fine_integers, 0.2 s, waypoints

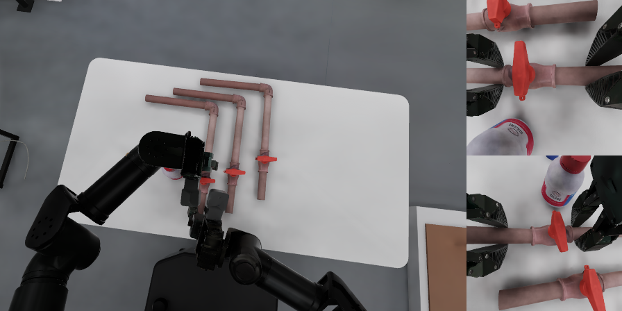R 366 65 34, 37 26 -89, -5 -95 -30, 25. L 508 69 24, 9 -5 -99, -2 100 -6, 26. Camera 358 -42 964, 20 3 -98, 14 -99 0
36623,6494,3362,-28008,1466,-5297,2539,50754,6860,2366,-408,30510,-850,2564

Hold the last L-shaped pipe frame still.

36811,6519,2403,-27328,1124,-7608,0,50781,6883,2402,-402,30516,-902,0
